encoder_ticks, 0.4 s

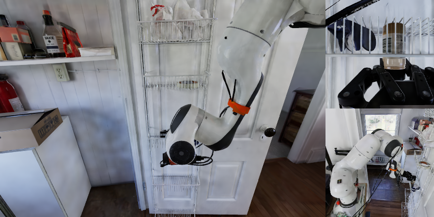R joints 18 46 20 -113 -124 114 152, 631 286 12, 89 -24 -37, 26 97 -1, 44. Camera 45 485 389, 90 -22 -38, -25 -97 -3
2253,2571,2278,760,638,3344,3772,44

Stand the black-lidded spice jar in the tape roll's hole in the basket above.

2247,2537,2285,741,653,3353,3759,4
